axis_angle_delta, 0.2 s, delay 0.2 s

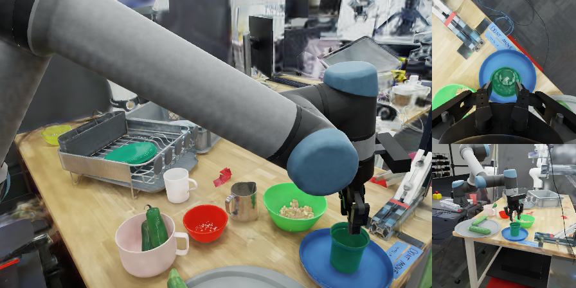R 666 -339 127, 16 -6 -99, -71 -70 -7, 45. Camera 180 -547 521, 55 72 -42, 77 -63 -5

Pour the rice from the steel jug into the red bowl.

position: 0.0 -0.2 0.8; rotation: -0.57 -0.81 0.13 0.6; gripper: 3.6
